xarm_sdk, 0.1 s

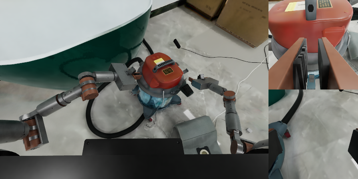R 711 -468 234, 78 27 -56, 24 -96 -12, 72. L 569 -26 464, 39 -77 -51, -89 -46 1, 10. Base. Camera 155 1 1029, 50 -1 -86, -1 -100 1
right.set_servo_cartesian([710.7, -468.2, 234.3, -168.0, -55.1, 4.2])
right.set_gripper_position(847)
left.set_servo_cartesian([569.1, -26.4, 464.1, 179.3, -59.6, -62.1])
left.set_gripper_position(118)
base.move(0.0, 0.0, 0.0)

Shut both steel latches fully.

right.set_servo_cartesian([710.9, -468.0, 234.3, -168.0, -55.2, 4.3])
right.set_gripper_position(850)
left.set_servo_cartesian([563.6, -16.4, 459.5, 179.9, -60.2, -62.7])
left.set_gripper_position(121)
